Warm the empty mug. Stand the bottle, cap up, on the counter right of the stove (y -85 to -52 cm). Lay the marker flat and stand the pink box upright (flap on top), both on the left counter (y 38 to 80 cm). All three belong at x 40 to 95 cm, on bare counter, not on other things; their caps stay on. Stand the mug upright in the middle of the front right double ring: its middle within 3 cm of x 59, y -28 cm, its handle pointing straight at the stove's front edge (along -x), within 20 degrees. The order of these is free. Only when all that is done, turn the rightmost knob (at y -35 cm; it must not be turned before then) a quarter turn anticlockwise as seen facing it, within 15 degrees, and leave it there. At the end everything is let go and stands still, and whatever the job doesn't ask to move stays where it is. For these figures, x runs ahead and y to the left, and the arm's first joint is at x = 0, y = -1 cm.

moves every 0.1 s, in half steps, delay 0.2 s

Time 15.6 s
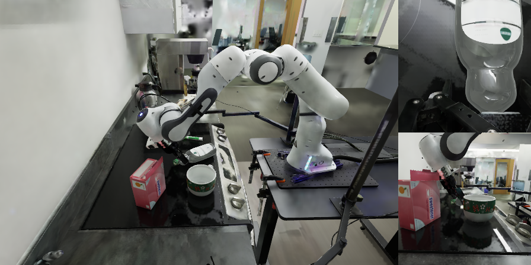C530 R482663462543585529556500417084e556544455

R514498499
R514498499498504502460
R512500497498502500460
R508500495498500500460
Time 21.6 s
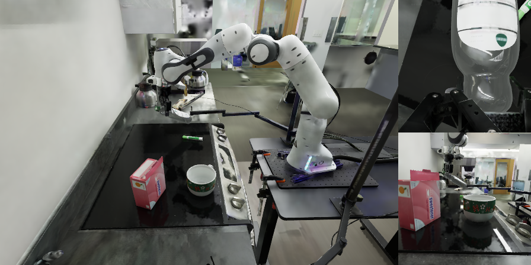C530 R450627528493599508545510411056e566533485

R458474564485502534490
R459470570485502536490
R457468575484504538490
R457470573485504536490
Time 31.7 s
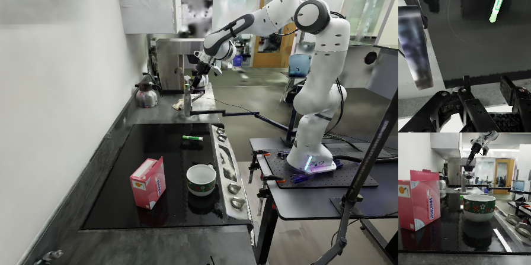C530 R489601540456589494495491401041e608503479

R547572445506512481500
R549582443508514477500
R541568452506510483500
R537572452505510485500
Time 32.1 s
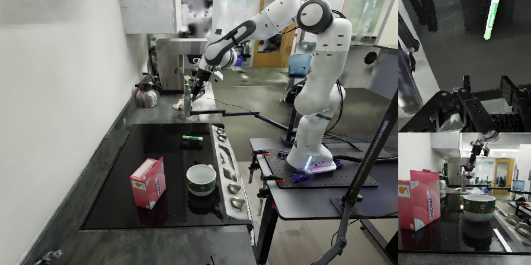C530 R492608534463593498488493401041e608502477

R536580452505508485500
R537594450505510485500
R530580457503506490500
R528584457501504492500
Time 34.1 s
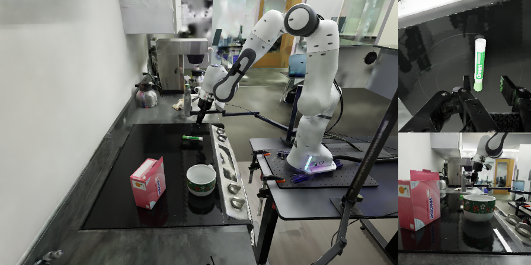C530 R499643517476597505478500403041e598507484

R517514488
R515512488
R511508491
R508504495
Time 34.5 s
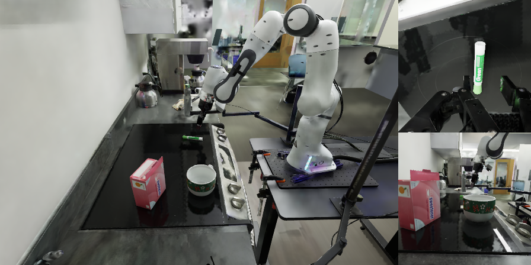C530 R500644516476597505478500402041e598507484

R502500498
hold
R500496500
R500496500
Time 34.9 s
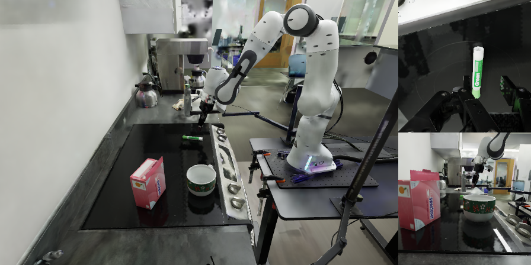C530 R501645516476597505479500402041e598507484

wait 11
R496524502
R492546505500498498500
R487572507
R477590508
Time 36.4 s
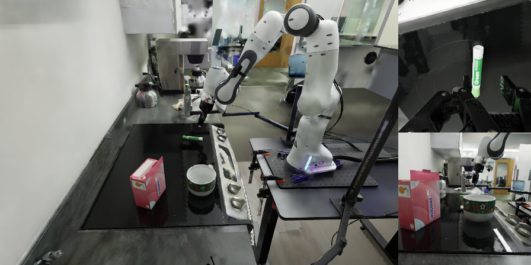C530 R501645515476597505479500402041e598508484

R471590507
R465582508
R467566507
R469554509
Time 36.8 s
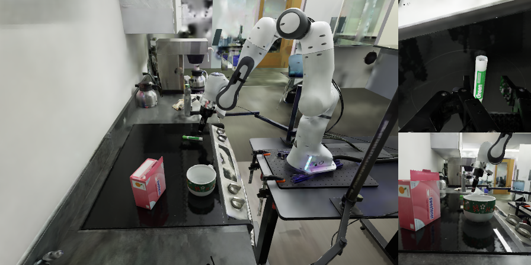C530 R501654516477597505480500402041e593511488

R473542509
R477536508
R479530508
R481528508
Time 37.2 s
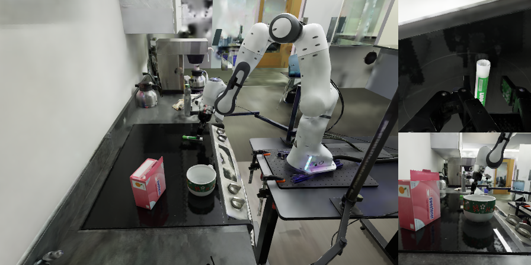C530 R499660516477597504480500402041e588515491

R483524508
R485522508
R485520508
R484518506
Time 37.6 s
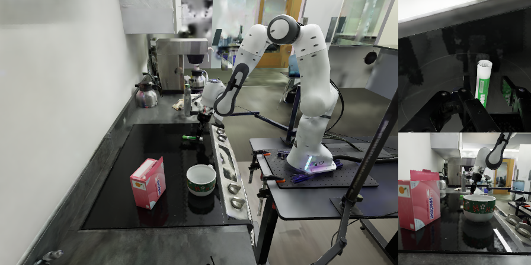C530 R499662516477597504480499402041e586517492

R486516503
R490512503
R494506503500500502460
R498500502500500502460
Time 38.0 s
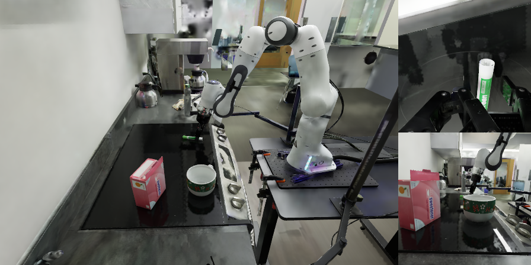C530 R497663517477597505480500402041e585518492

R502498502500500500460
R504496500500500500470
R504496500500500500478
R504496500500500500482
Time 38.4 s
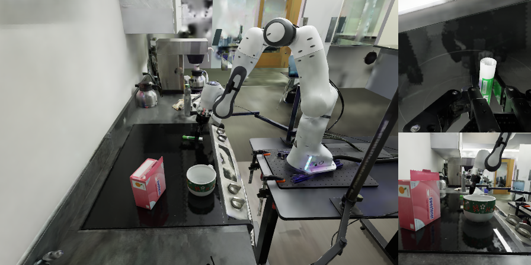C530 R496665517476597505480500402019e584519493

R504496500500500500482
R504496500500500500482
R504496500
R504496500
R504496500
R504496500
R504480500
R504464500
R506438497
R509418493
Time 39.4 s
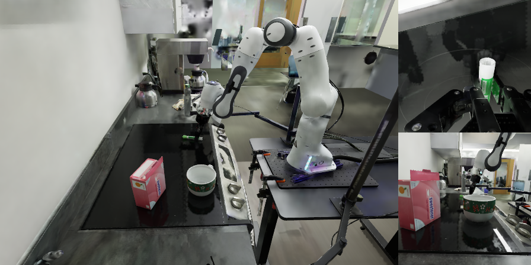C530 R496664517476597505480500402017e584519493

R513434493
R515456490
R517482490
R515498488498496496490
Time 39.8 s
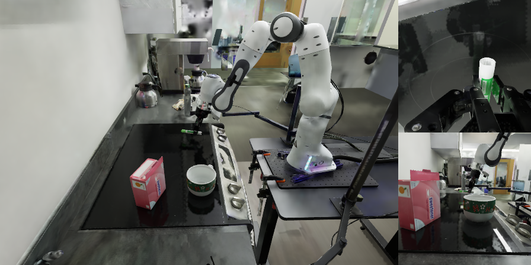C530 R495655518475597506479500402017e589514490

R513504489498496496490
R509504491
R507500493
R504498496
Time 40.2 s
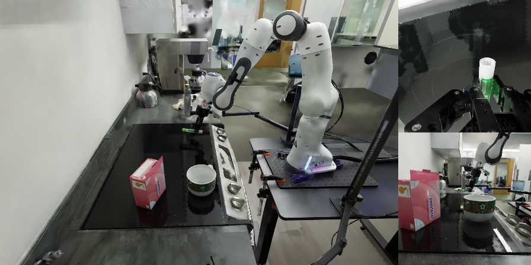C530 R496653518475597506479501402017e591513489

hold
hold
hold
hold
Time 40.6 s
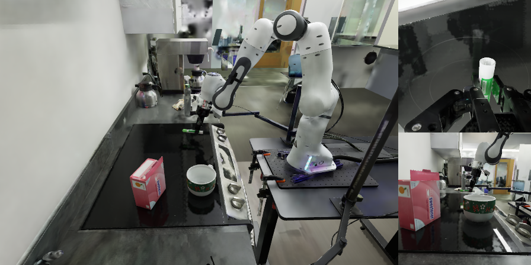C530 R497653517476597505480500402017e591513489

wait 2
R506496477
R512490455
R515482430500498500490
R515474412500496500490
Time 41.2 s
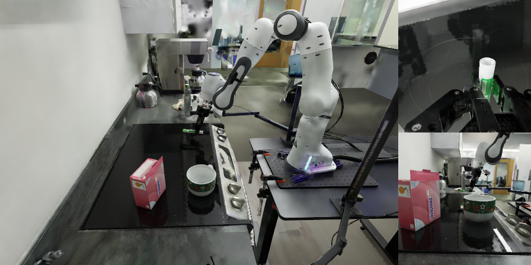C530 R497653516476597505481500402017e592512488

R516470402500494500490
R513476428
R511476431502496500490
R509474429502492500490
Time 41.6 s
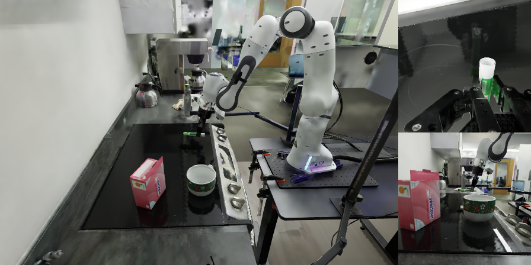C530 R499650504477597503485500401017e594509483

R508472417502488498490
R505476433500492498490
R503474429502488498490
R501474426502484500490
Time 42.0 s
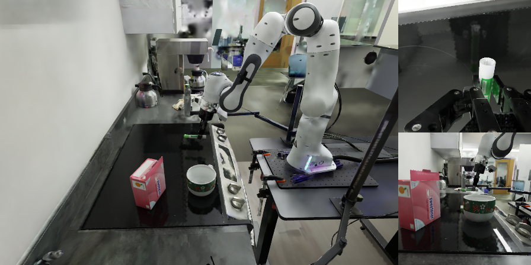C530 R501647493478597502491500400017e597506478

R498472416502480500490
R498476434500486500490
R495474432502484500490
R493472428502482500490
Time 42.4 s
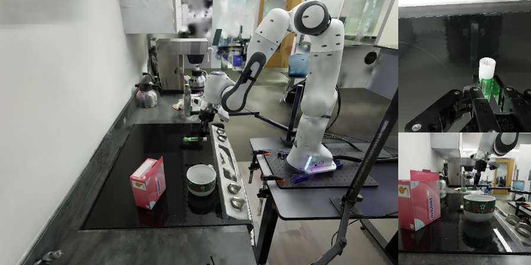C530 R501644482479598501499500400017e600504473

R490472415502480500490
R489476433500484500490
R485474429500484500490
R481474428500482500490
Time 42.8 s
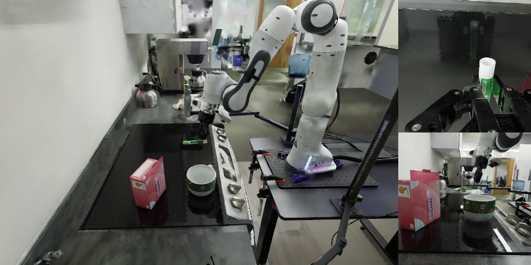C530 R501641471480598499508501400017e602503469

R476472416500480500490
R475474432500484500490
R471474429500484500490
R468474423498482500490
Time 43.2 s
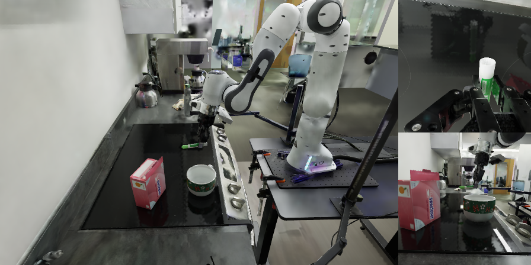C530 R501639460481598498517501402017e603502466

R463472411498478500490
R467478429498484502490
R465480425498484502490
R462484421498482500490
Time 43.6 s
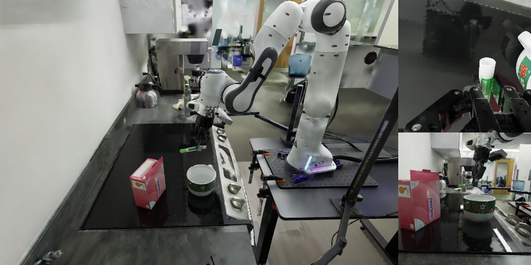C530 R499636449482598496527501404017e603502463

R459484410498478500490
R461490426498482500490
R458496424496482500490
R458500418496480500490
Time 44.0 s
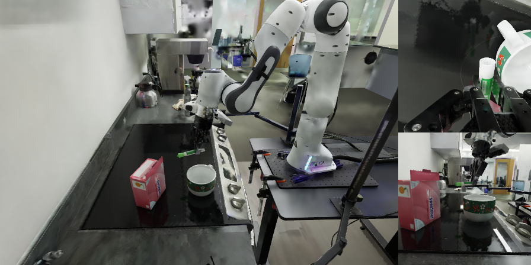C530 R497633438482598495535501406017e603502462

R455500406496478500490
R460502424498482500490
R460504420498484498490
R462506415498482498490
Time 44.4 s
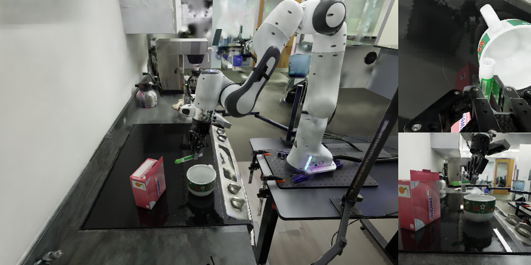C530 R495632427482598492544501410017e600504461

R460508401496480500490
R462508419496486500490
R466512417496486500490
R468516415496486500490
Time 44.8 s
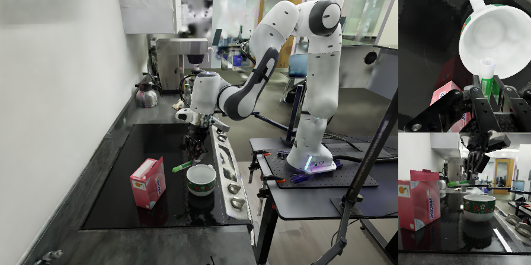C530 R493631417484598491553501415017e596505461

R468520403496482500490
R472518420498488500490
R474522416498488500490
R477526414498486500490
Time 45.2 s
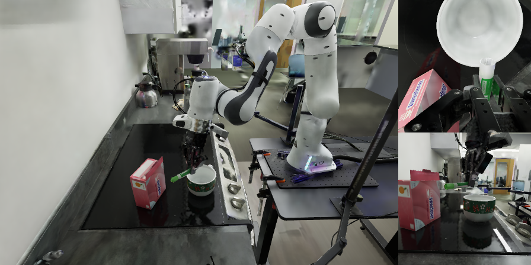C530 R492632406484598488561500421017e591507461

R478530404498484500490
R478526424498488500490
R480530424498488500490
R482534421498486502490
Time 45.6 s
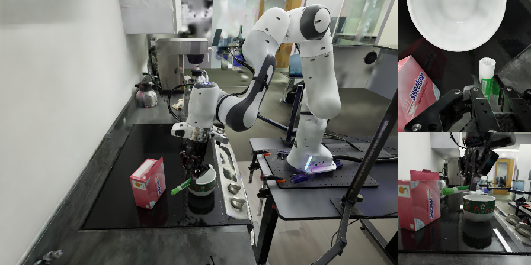C530 R493635393486598486569499428017e586511459

R485540411498484502490
R483536427498488502490
R486540423498488502490
R488544421498486504490
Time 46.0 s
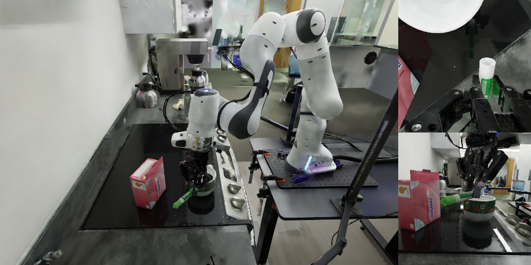C530 R495637382487598484575499434017e581514456

R493548410498484504490
R489542427496488504490
R491544425496490504490
R492550422497488506490
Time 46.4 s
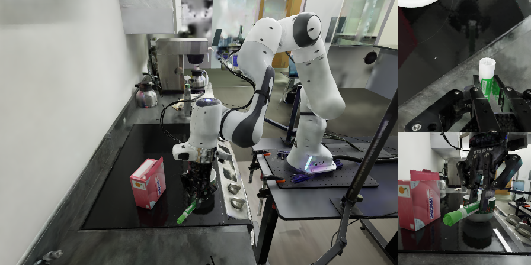C530 R498641372489598482581498442017e577517453

R498556414497488506490
R493548426497492506490
R497554426496494504490
R497558426496496504490
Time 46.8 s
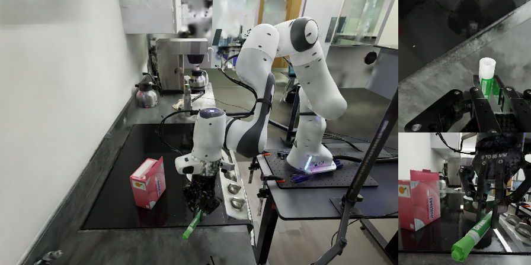C530 R501646362490598481586499448017e574521449

R499562424497496506490
R496556434497498506490
R493560446496500504490
R486558461496502504490
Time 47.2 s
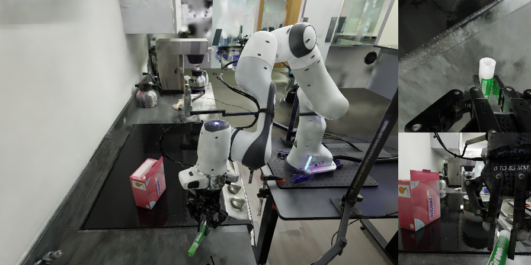C530 R505651354491598480588499453017e571525445

R481558470496504504490
R481556472499504506490
R481548474499504506490
R482542476499504506490
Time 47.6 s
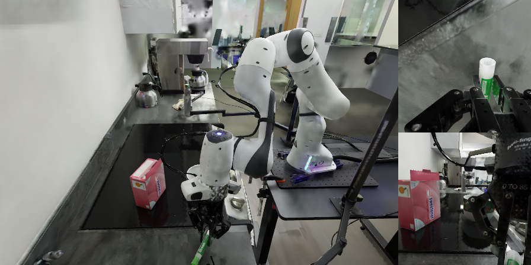C530 R506656350491597479589498454017e569528442

R482540478498504504490
R480540482498504504490
R480542484498504504490
R480544484497504506490
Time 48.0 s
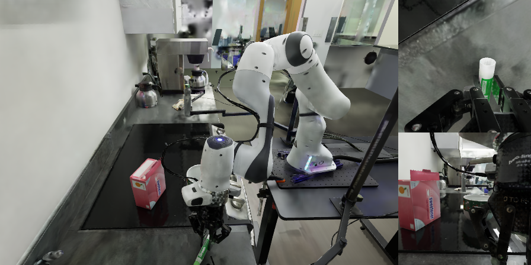C530 R506660349491598480588498453017e568530440

R482538482497504506490
R482534482499504506490
R484528483498504504490
R482524484499502506490
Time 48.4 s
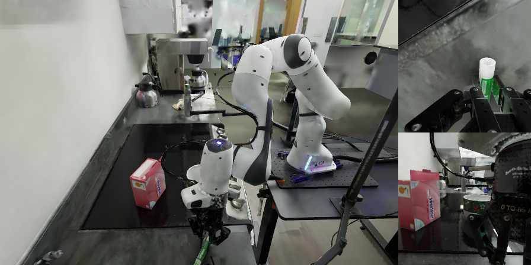C530 R506662349491597479588498453017e567532439

R482522484499502506490
R482522484
R486522485
R491516489
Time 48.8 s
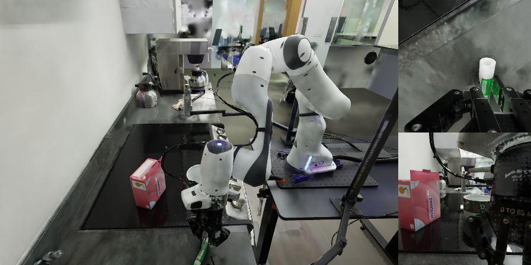C530 R505663348490597479588499453017e566533439

R493508495
R496502498
R498496502
R500496502
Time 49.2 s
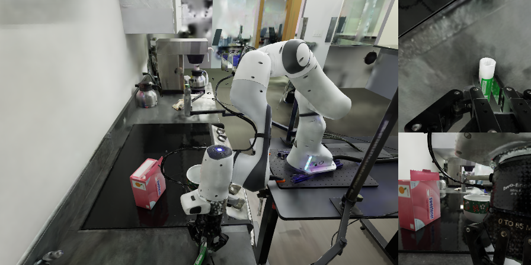C530 R504666347489597479588500452017e565535437

R502496502
R504496502
R504496504
R504496504
R504496504
R504496504
R504496504
R504496504
R504496504
R504498504
R504498504
R504500504
hold
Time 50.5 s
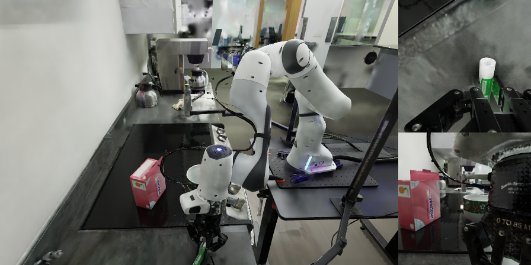C530 R503666346488597479588500452017e565535437

hold
hold
hold
hold
